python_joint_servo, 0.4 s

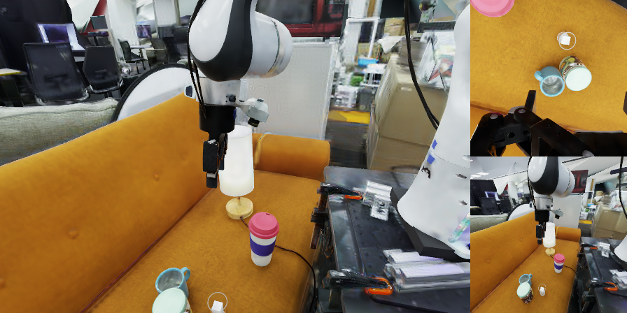R joints -4 9 4 -148 27 158 -34, 453 5 425, 5 17 -98, -13 98 16, 89. Camera 292 427 726, 23 -85 -48, -97 -24 -5
arm.servo_j([-0.077, 0.164, 0.072, -2.579, 0.477, 2.763, -0.590])
arm.gripper.move(0.089)

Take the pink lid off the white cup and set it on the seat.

arm.servo_j([-0.255, 0.590, 0.106, -2.549, 0.495, 3.146, -0.810])
